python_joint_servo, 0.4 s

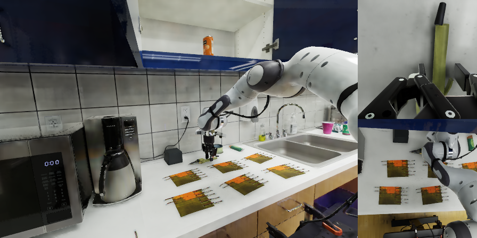R joints -15 57 13 -76 -15 130 -92, 735 -59 19, 0 1 -100, -100 -4 0, 44. Camera -46 487 424, 91 -39 -13, -40 -91 -5
arm.servo_j([-0.256, 0.988, 0.235, -1.320, -0.256, 2.276, -1.599])
arm.gripper.move(0.044)

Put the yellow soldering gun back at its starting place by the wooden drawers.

arm.servo_j([-0.259, 0.960, 0.239, -1.336, -0.252, 2.265, -1.599])
arm.gripper.move(0.048)
